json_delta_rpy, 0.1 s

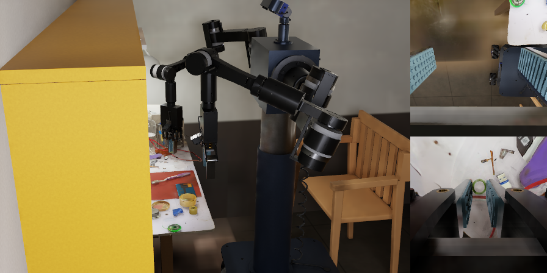R 407 -279 57, -1 0 -100, 77 -64 0, 16. L 325 434 257, 0 1 -100, 1 -100 -1, 84. Camera 479 1775 866, -10 -93 -34, -99 11 0

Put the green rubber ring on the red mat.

{"right": {"position": {"x": 1.0, "y": 4.3, "z": -1.4}, "rotation": {"roll": 0.0, "pitch": 0.0, "yaw": 0.8}, "grip": 0.14}}
